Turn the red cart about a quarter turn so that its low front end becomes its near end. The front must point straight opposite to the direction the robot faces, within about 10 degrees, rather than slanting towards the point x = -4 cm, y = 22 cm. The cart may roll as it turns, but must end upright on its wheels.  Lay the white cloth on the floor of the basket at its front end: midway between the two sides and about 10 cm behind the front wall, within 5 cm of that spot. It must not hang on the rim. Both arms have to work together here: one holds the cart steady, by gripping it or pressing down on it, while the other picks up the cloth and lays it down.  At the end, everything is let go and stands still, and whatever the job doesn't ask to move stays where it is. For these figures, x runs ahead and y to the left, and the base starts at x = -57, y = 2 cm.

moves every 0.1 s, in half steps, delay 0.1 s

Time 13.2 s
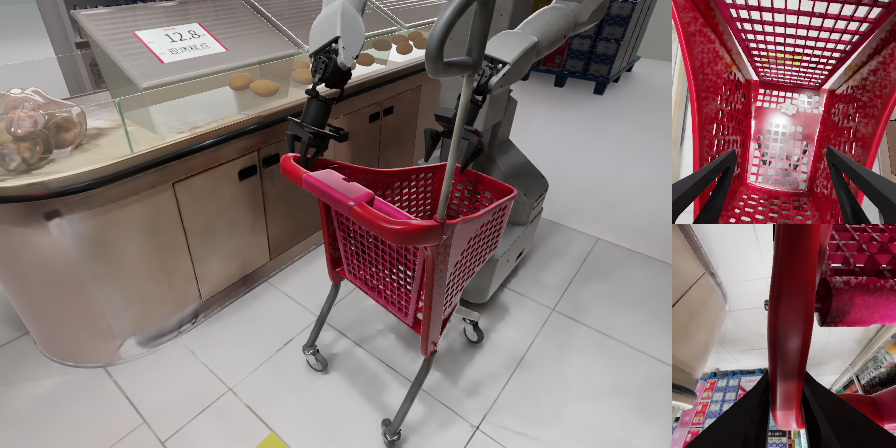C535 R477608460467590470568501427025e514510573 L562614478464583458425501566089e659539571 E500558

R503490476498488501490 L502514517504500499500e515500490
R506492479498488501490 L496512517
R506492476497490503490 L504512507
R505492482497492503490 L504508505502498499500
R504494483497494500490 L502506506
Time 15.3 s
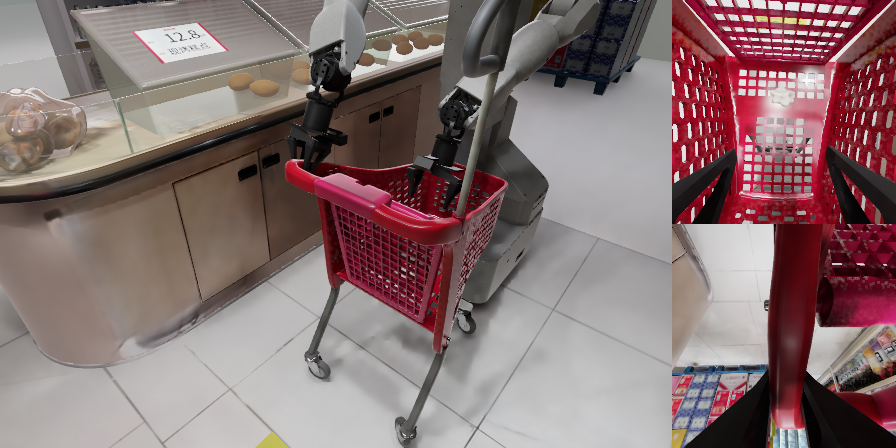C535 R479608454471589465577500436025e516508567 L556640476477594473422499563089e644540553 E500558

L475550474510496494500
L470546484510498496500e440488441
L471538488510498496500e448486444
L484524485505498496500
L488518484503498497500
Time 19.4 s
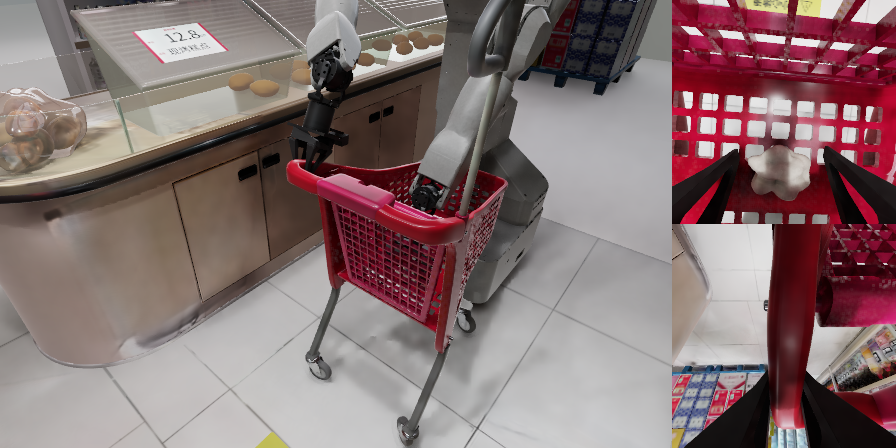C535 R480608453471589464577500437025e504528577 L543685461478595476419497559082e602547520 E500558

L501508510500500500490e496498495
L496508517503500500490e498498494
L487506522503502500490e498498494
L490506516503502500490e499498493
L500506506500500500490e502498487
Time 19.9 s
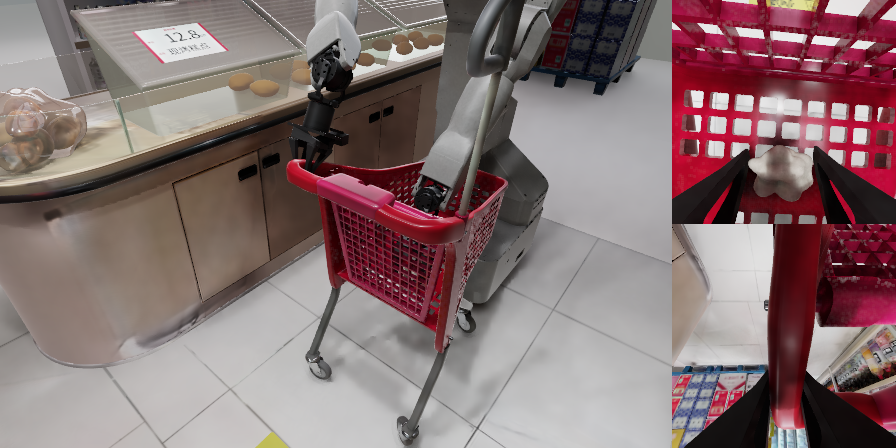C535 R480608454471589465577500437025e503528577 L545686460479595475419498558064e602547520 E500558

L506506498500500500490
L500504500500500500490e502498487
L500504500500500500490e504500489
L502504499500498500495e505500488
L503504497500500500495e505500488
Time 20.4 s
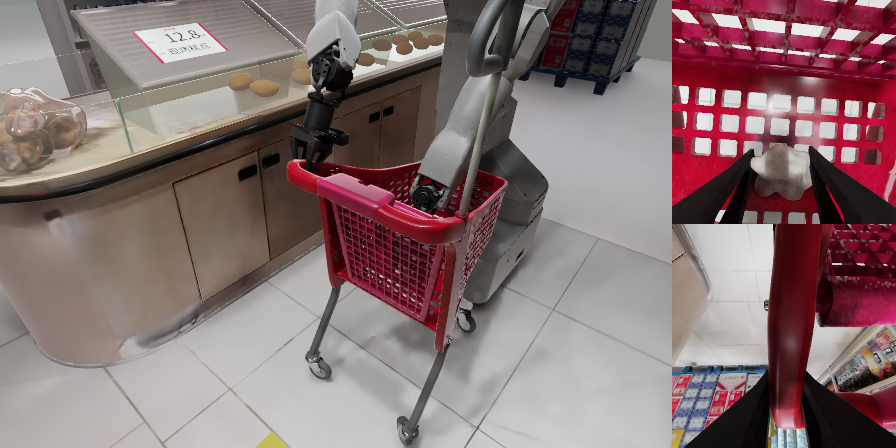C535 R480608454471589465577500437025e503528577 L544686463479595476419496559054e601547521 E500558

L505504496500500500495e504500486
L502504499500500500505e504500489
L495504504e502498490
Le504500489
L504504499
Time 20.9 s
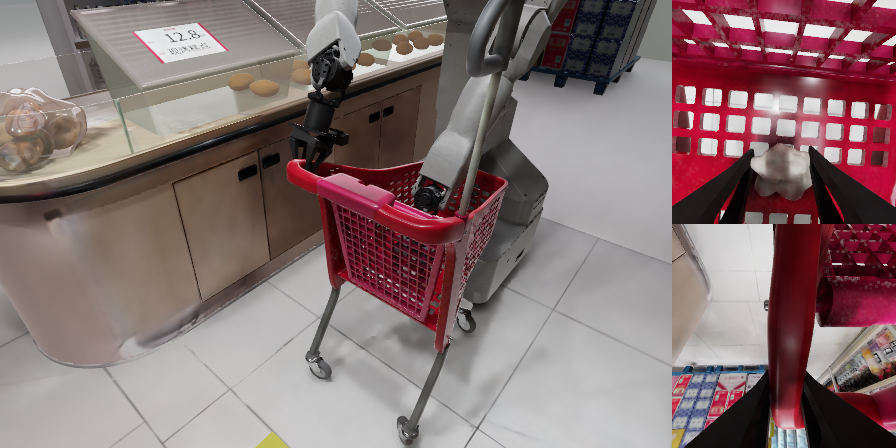C535 R480608454471589465577500437025e503528577 L545686462479595476419497558054e602547520 E500558

hold
L501504502e499498490
L501506504e495496488
L495504507e498496489
L491502505e501498489
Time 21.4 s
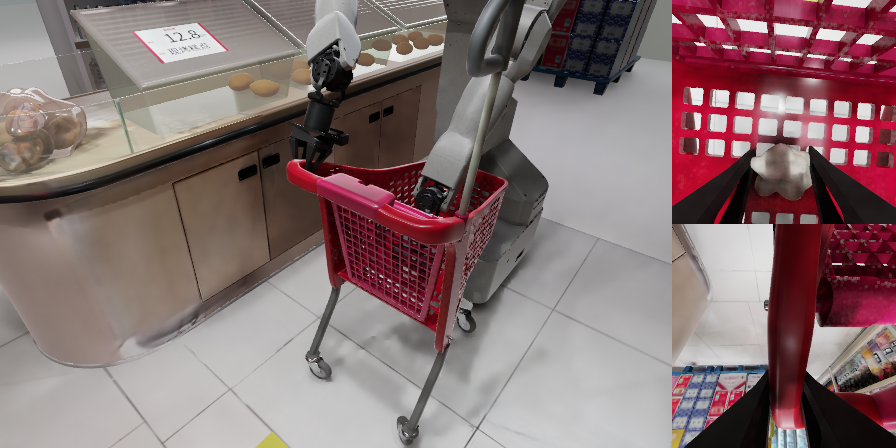C535 R480608454471589465577500437025e503528577 L546686460479595476419497558054e602547520 E500558

L491502505e501498489
L500504503e502498487
Le504500489
L497504503e502498490
R500504500 L498504501e501498486
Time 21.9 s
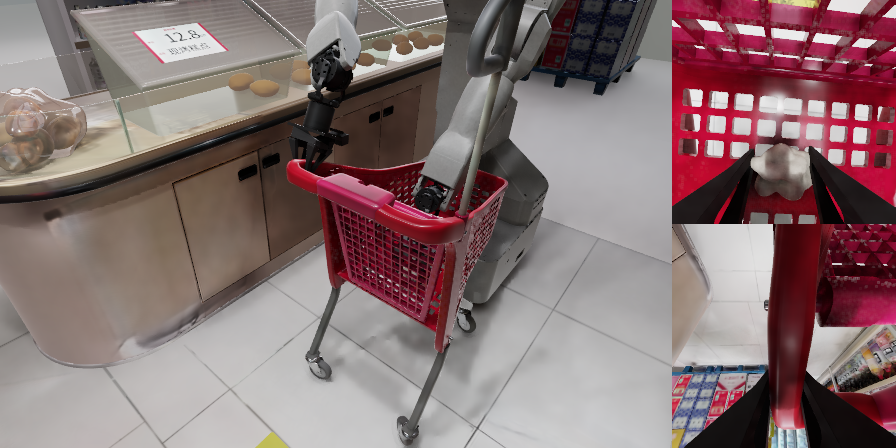C535 R480608454471589465577500437025e503528577 L545686461479595476419497558054e602547520 E500558

R500504500 L502504499e504498486
Le504500489
R500504500 Le504500489
L503504497e504500489
R500504500 L503504500e504500489
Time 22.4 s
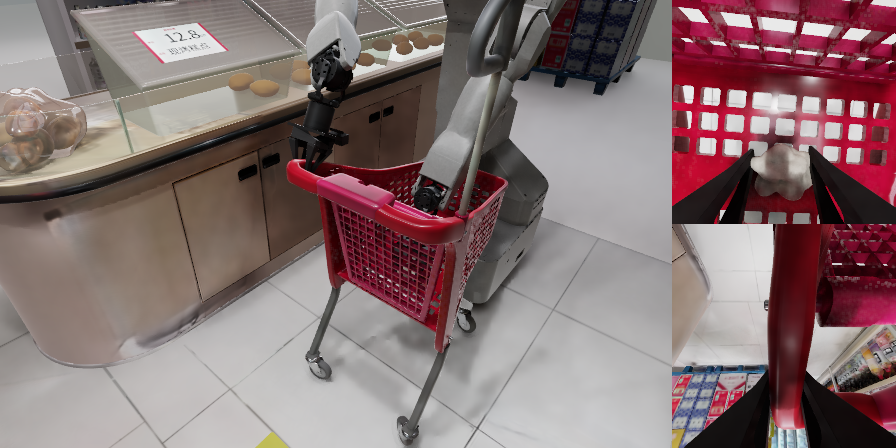C535 R480608454471589465577500437025e503528577 L545686462479595476419496558054e601547520 E500558

Le502500490
L497504503e504500489
L497506505e504498486
L503504500e505500488
L506504495
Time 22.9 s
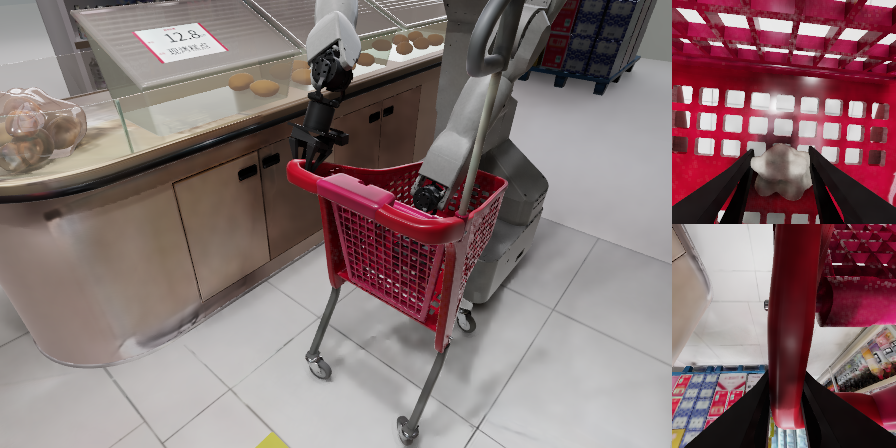C535 R480608454471589465577500437025e503528577 L544686462479595476419496559054e602547521 E500558

L507506499e505500490
R500504500 L505490509497500500500
L510472502494498502500
L523462523491498505500e598574627
L540460542491498505500e612570633
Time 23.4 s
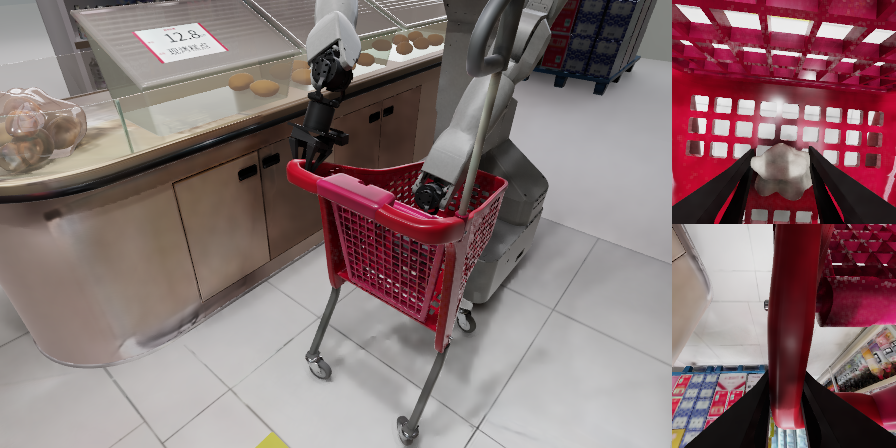C535 R480608454471589465577500437025e503528577 L544683459478594474419497558054e605551526 E500558

L559460555497498500500e617560626
L574458560502498496500e616550619
L567464552e599538594
L578470549502498493500e593528581
L585482548503498492500e585522569
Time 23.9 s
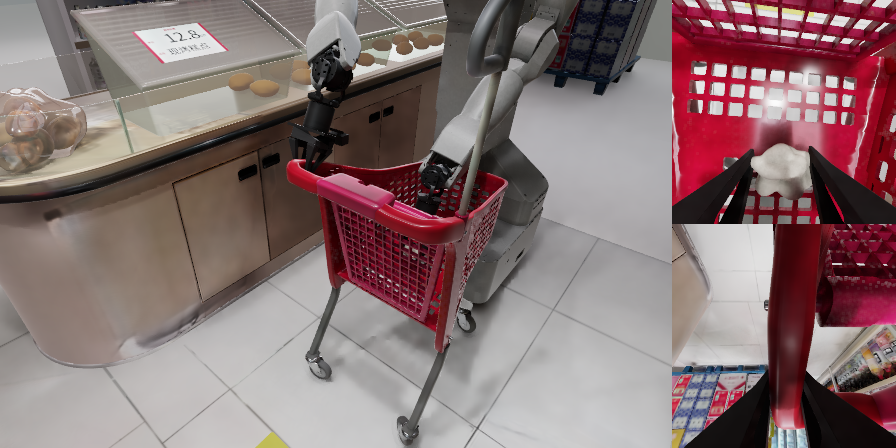C535 R480608454471589465577500437025e503528577 L549675473477594475419495558054e623560549 E500558

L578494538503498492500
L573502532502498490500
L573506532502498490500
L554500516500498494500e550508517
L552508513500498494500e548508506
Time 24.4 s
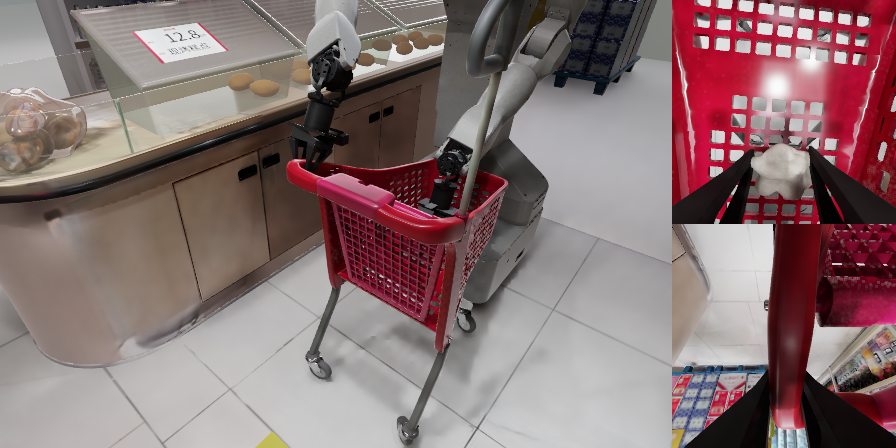C535 R480608454471589465577500437025e503528577 L563673487481596481419496558054e638563562 E500558

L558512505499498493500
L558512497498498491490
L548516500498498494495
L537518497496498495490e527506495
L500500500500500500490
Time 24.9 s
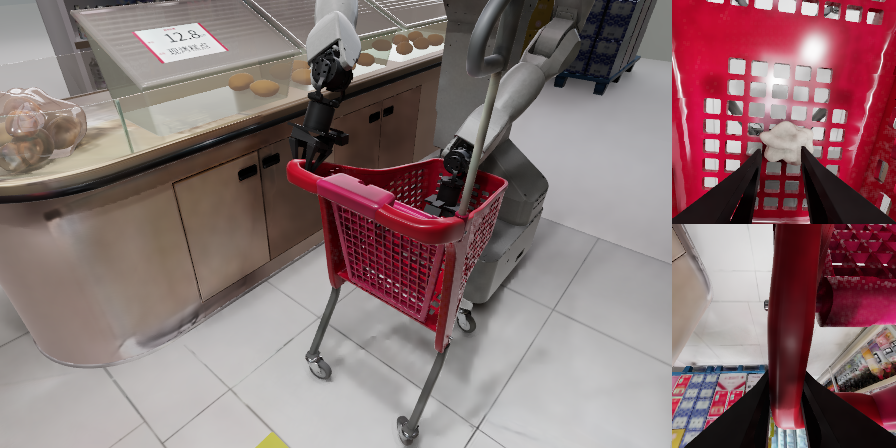C535 R480608454471589465577500437025e503528577 L570676494484597484419496558039e645563564 E500558

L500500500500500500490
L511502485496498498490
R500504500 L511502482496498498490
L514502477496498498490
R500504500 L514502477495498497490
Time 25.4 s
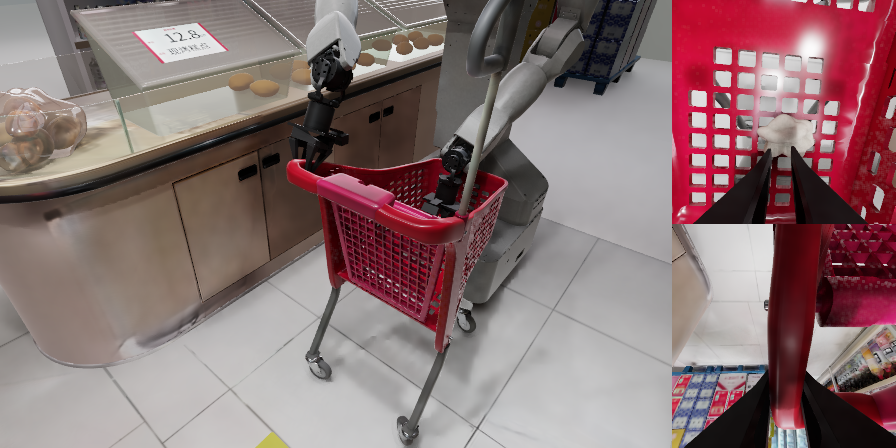C535 R480608454471589465577500437025e503528577 L569676497483597486419494559018e647563564 E500558

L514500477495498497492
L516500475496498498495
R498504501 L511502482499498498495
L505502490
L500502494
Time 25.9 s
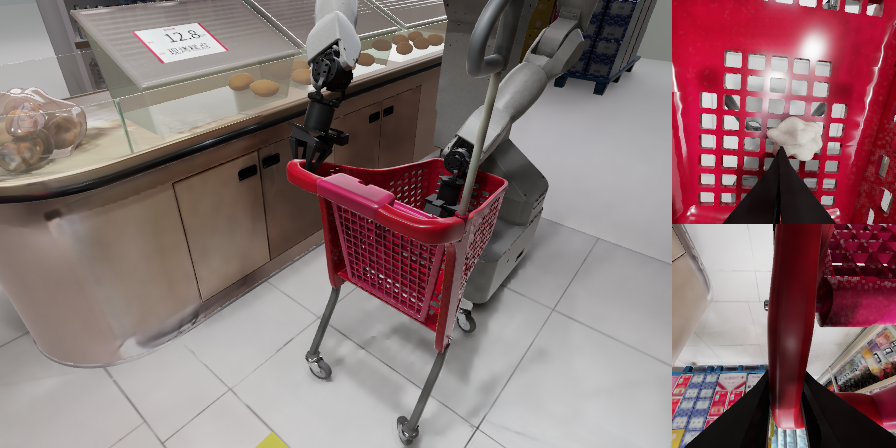C535 R480608454471589465577500437025e503528577 L570676495483597484419496558000e647563564 E500558

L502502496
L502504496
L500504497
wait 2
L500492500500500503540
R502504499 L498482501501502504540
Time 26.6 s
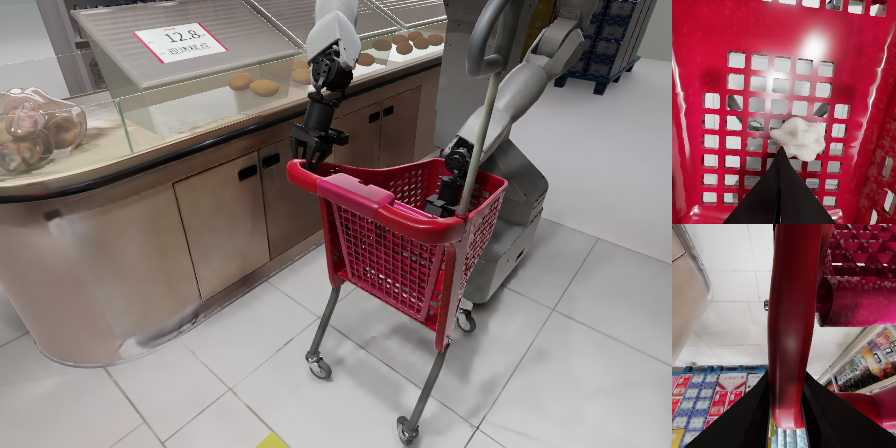C535 R480608454471589465577500437025e503528577 L571676495484597484419496558000e647563564 E500558

L497476503502504506540
L499482508504504505540e533504492
R498504501 L501490510503502503540e532504488
R498504501 L502494506501502502531
L500500506501502502515
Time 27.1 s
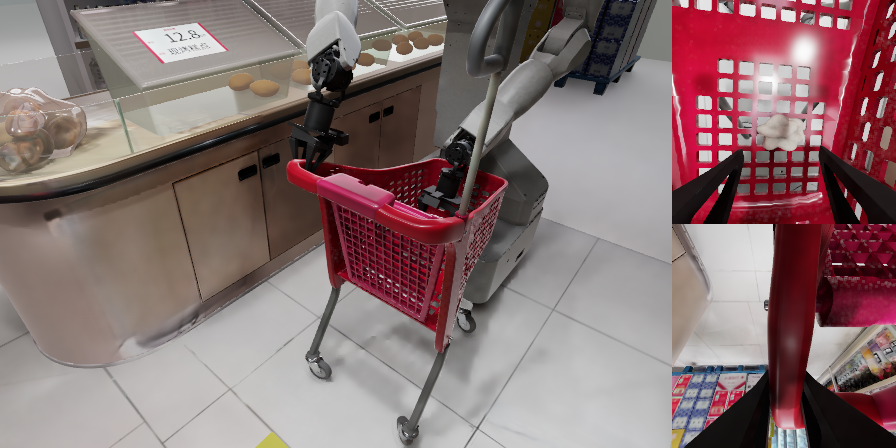C535 R480608454471589465577500437025e503528577 L568670497478597487420490560080e652563564 E500558

L492504512503502503505
L494506511
L495504507e512504487
L500504503e514504485
L505504496
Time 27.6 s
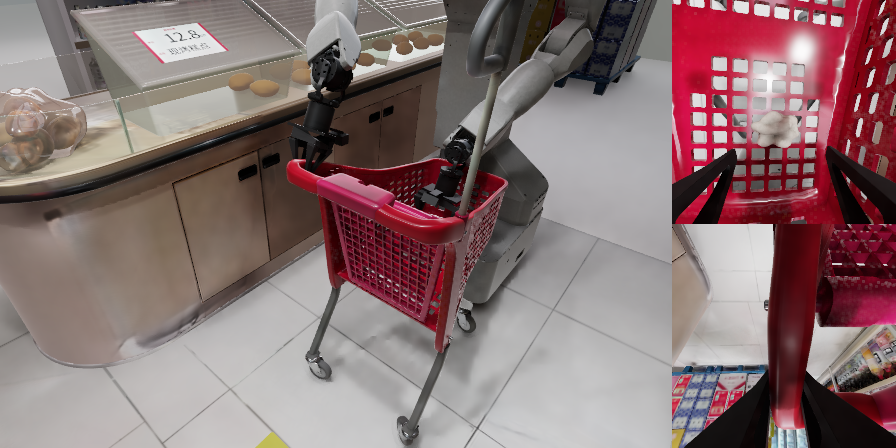C535 R480608454471589465577500437025e503528577 L566670500477597489421488561089e653563563 E500558

L506504489
L503504495
L498504501
hold
L500504497
hold
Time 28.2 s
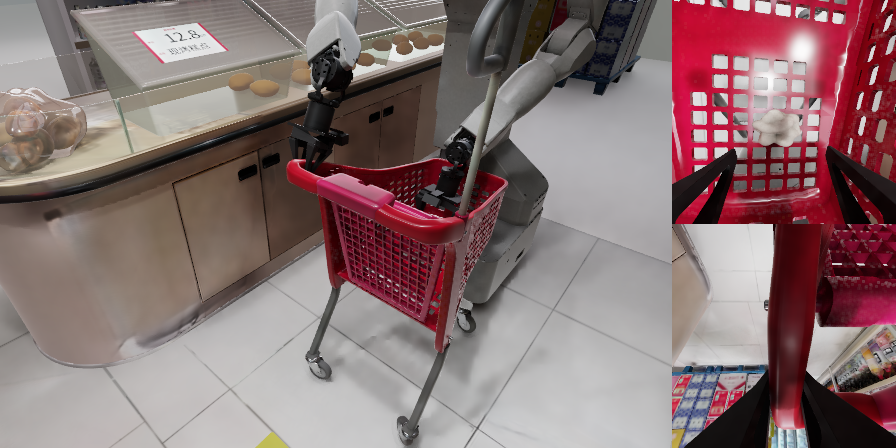C535 R480608454471589465577500437025e503528577 L567670499477597488421489560089e654563562 E500558

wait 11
R502504499
hold
hold
R498504501
R498504501
L497522497496504495500
L495538494493506492500
L493530495496504495500
L492524491496504495500
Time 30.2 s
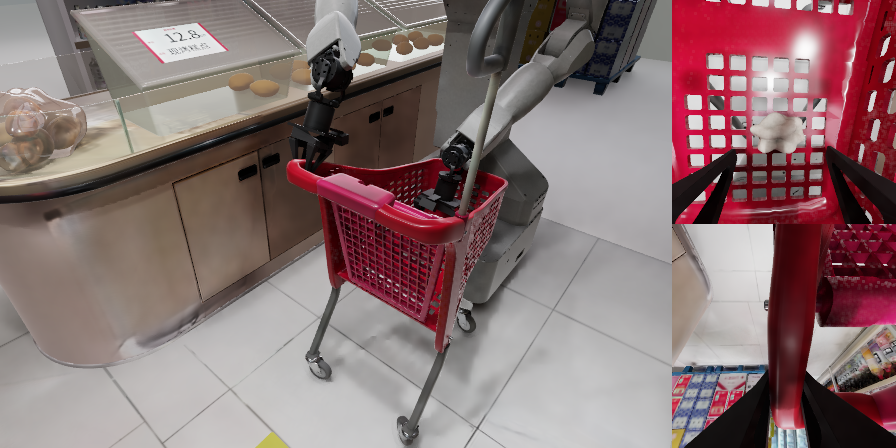C535 R480608454471589465577500437025e503528577 L567674499480597487422493563089e652563560 E500558

L492526494496504495500e488506471
L493524495496504495500e491504471
L496520493
L501520489
L501520492
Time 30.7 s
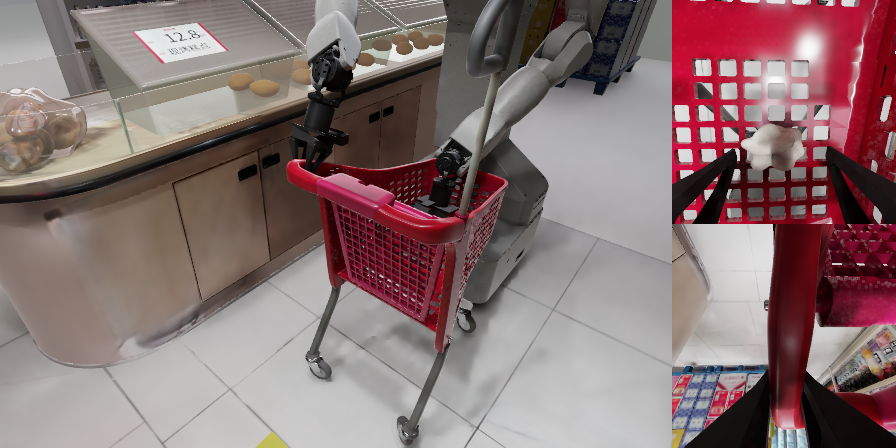C535 R480608454471589465577500437025e503528577 L565679498482597485424496565089e649564555 E500558

L497514497
L495514497
L493516498
L494516500
R500504500 L494508500500502500494
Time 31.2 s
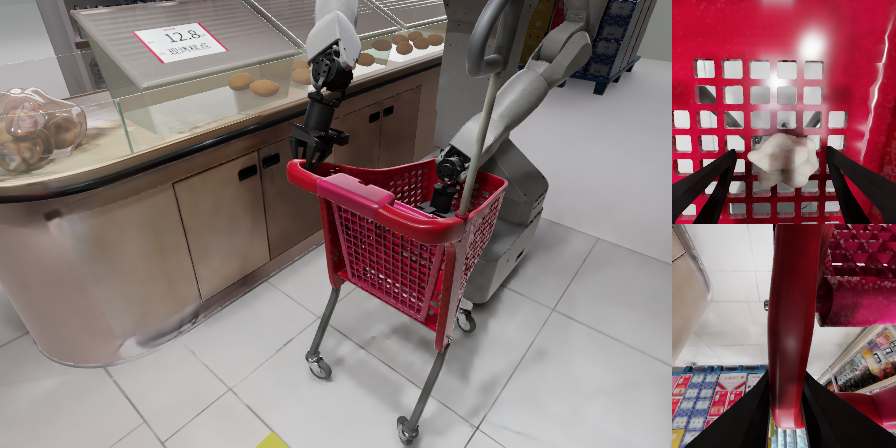C535 R480608454471589465577500437025e503528577 L566682496483597484424498565089e647564553 E500558

L496504501500502500494e502504490
L497502503500500500489
L499502498500500500489
L505504496500500500489
L503504497500500500489
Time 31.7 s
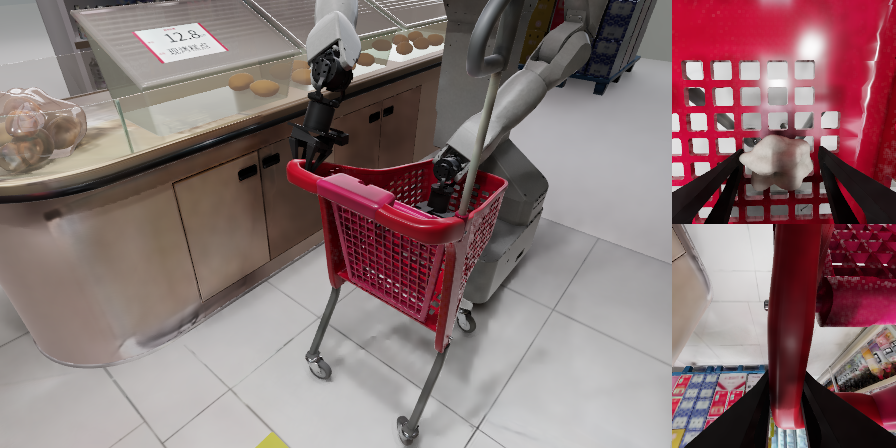C535 R480608454471589465577500437025e503528577 L565683497483597484425498566072e647564552 E500558

L500502500501500502489
R500504500 L498504501500500500489
L500504503500500500489
R500504500 L498504501500500500489
R498504501 L498504501500500500494
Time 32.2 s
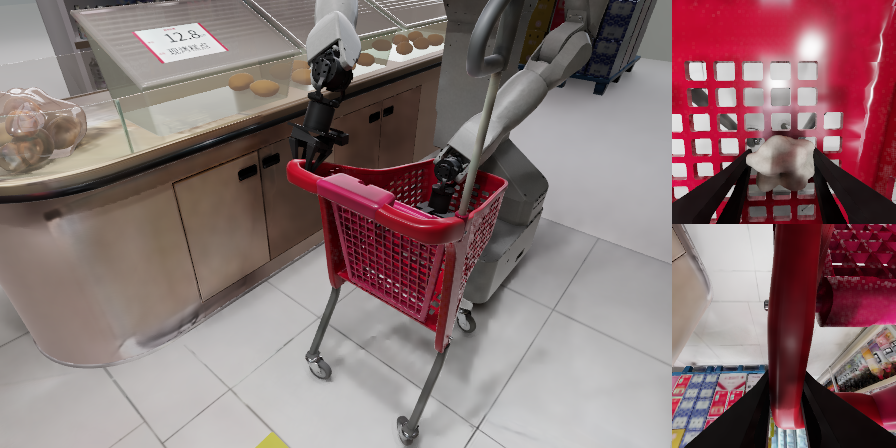C535 R480608454471589465577500437025e503528577 L565683496483597484425498566058e647564551 E500558

L498504501500500500494
L500502500500500500494
L500502500500500500505
L501504502
L500504503
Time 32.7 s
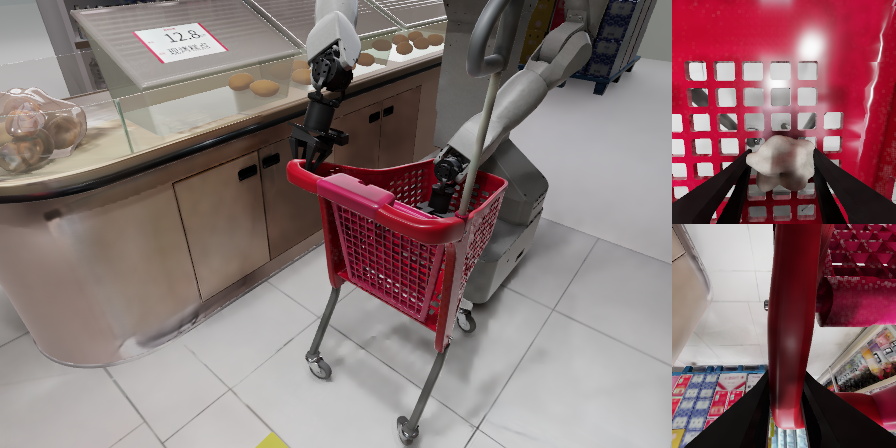C535 R480608454471589465577500437025e503528577 L565683496483597484425498566057e647564552 E500558

L500504500
L500504500
L500504500
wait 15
L501504502
hold
L501504502
L503490500
L504478502
L508468501
L524472506
L540484510
L547492512
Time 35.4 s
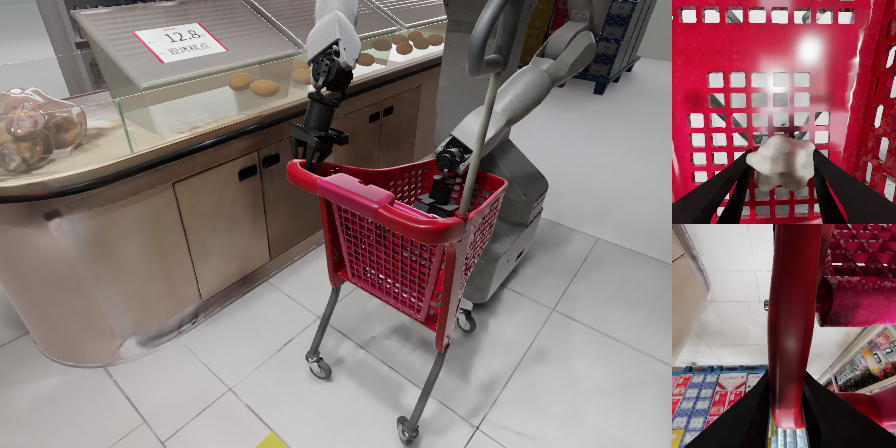C535 R480608454471589465577500437025e503528577 L565675495482597483425497566057e652564554 E500558

L546510510
L539522508e530502492
L524522506e521502487
L518520500
L511518498
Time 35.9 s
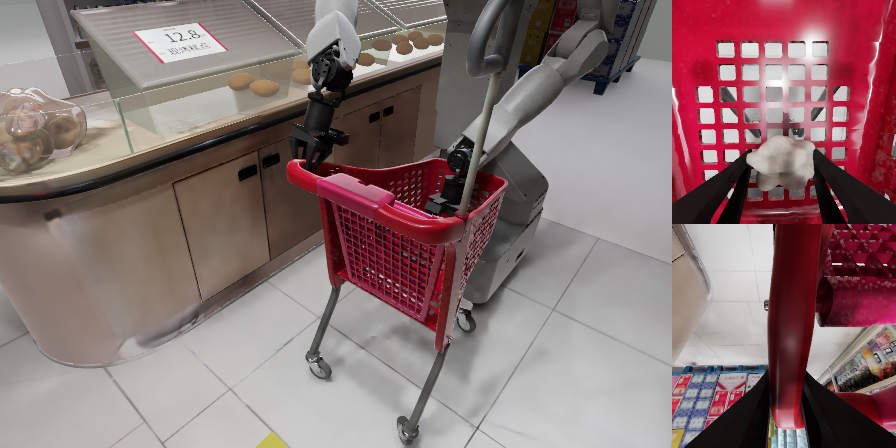C535 R480608454471589465577500437025e503528577 L573677498483597484425497566057e659563554 E500558

L506518498
L502514499
L499514498
L497516500
L499516498
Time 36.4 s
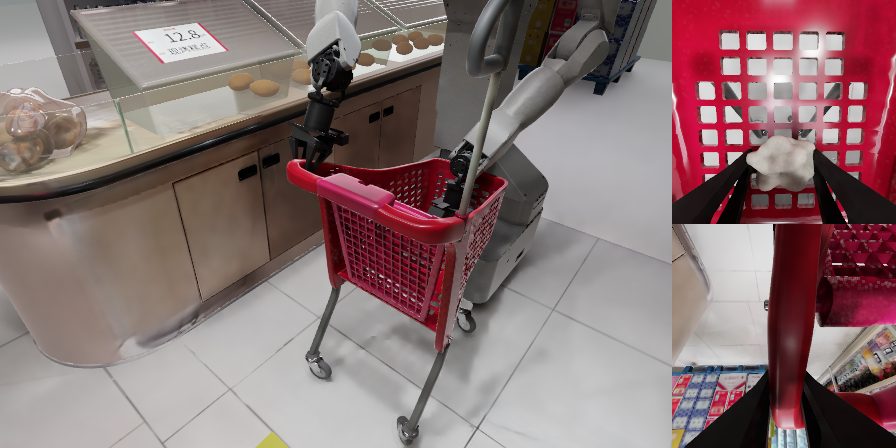C535 R480608454471589465577500437025e503528577 L576680497483597484424498565057e659563553 E500558

L499510498
L497504500
L497504500
L497504500
L497502500
L496502501
L498504501
L500504500
hold
hold
hold
L498504501
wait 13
L500504500500500500528
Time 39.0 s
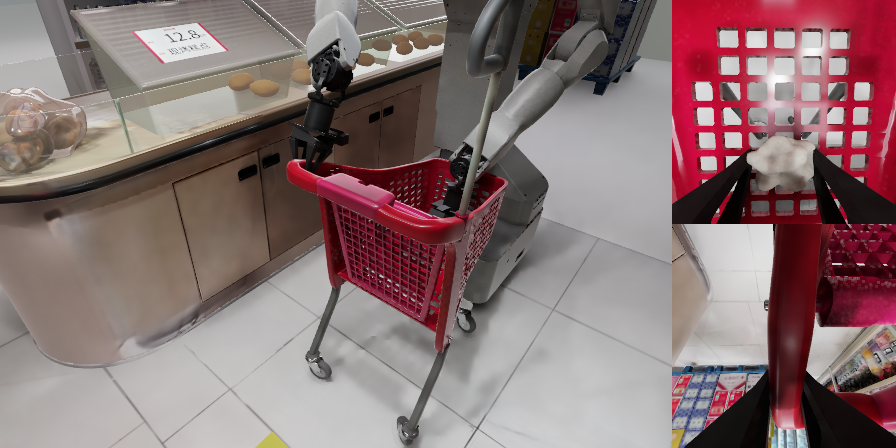C535 R480608454471589465577500437025e503528577 L576682497483597484424498565057e658563552 E500558

L500504500500500500528
L502504499500500500517
hold
hold
hold
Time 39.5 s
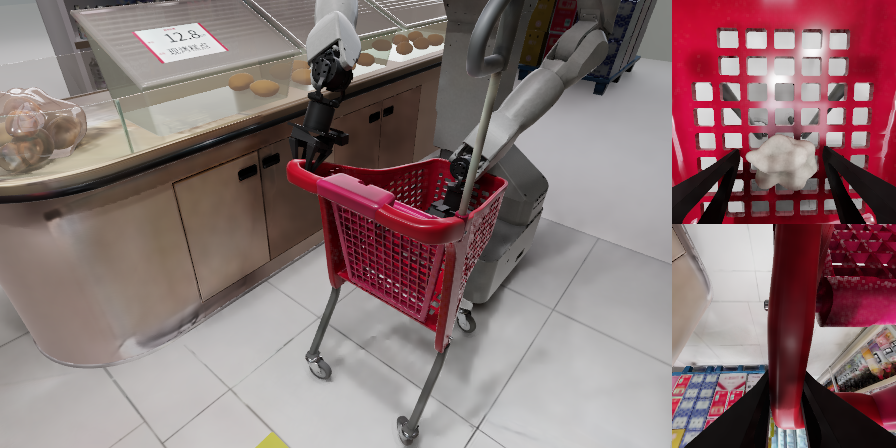C535 R480608454471589465577500437025e503528577 L576682497483597484424498565083e658563553 E500558

hold
L500478500
L500452500
L497434500
L504434505
L511460504
R500504500500500500540 L510460502495498504500
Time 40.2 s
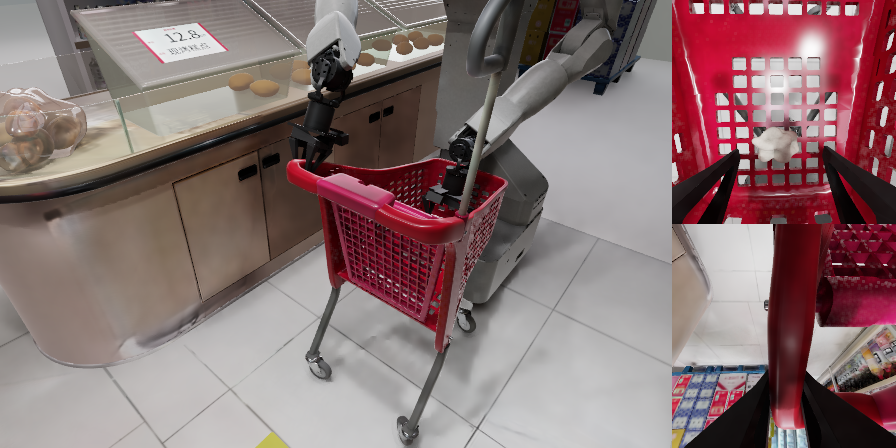C535 R480608454471589465577500437025e503528577 L572668496482597483425497566083e663563556 E500558

R500502500500500500540 L507446502490498506500e549494510
R500504500500500500533 L505442503490500506500e553494506
R500508503502500499513 L507442499491502508500
R501510504 L505438493491500508500
R500508503 L505436496490498506500
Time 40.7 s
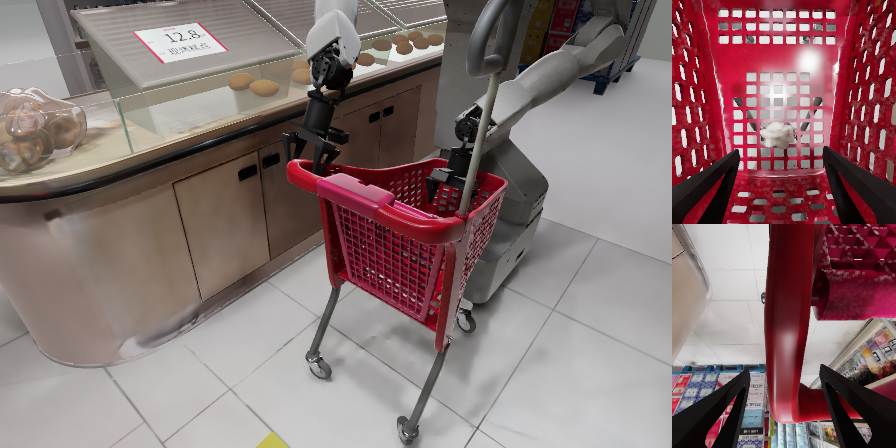C535 R480607453471589464578500437069e503528578 L572653496476594476425497566083e672561559 E500558

R508484512 L502424496488498508500
R517460520 L499408496485500510500e549490505
R522438526 L498402494484500512500e553488496
R519434534 L499404487484500512500
R518438535 L499410490485500510500
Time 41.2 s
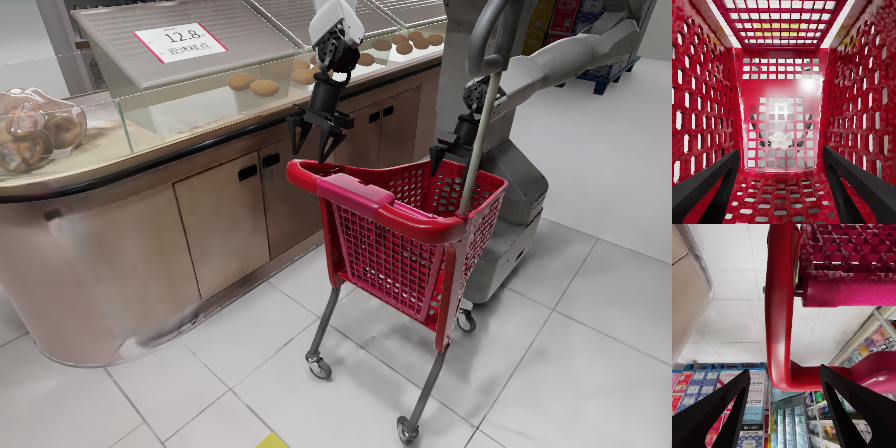C535 R484596456471589464577500437069e500527582 L571630493468587464424500565083e682558561 E500558

R519444534 L499414493487500509500
R513472521 L500452497492500507500
R505494509 L503488500e512500492
R498508504 L507508502
R501510504 L509508498
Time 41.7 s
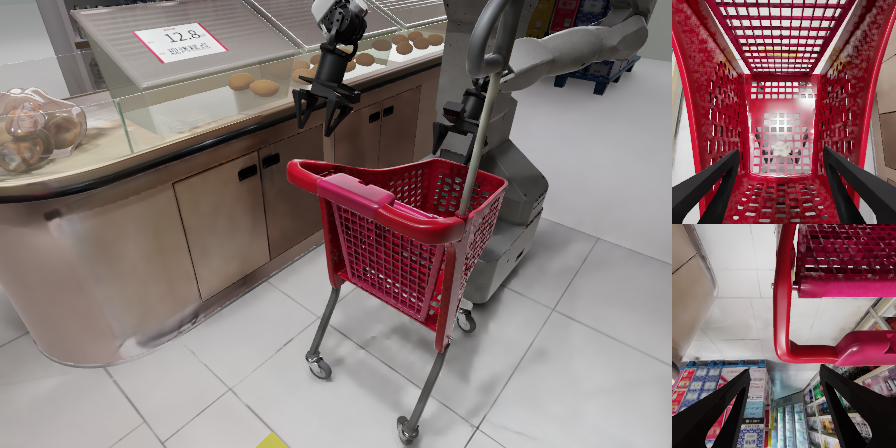C535 R486586461470588464578500437069e495527588 L569616491463582457424499565083e686557561 E500558

R503508503 L503506500
R501508502 L501506502
R501508502 L501504502
R500506500 L501504502
R498504501
